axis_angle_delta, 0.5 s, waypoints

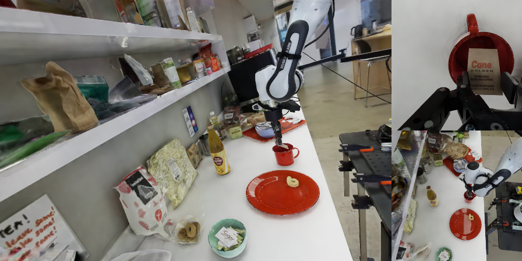R 443 -121 115, 0 0 -100, -19 98 0, 43. Camera 346 746 537, 48 -83 -29, -87 -40 -31

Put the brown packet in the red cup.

position: -0.4 -0.1 -3.5; rotation: 0.93 0.11 0.34 0.2; gripper: 0.4
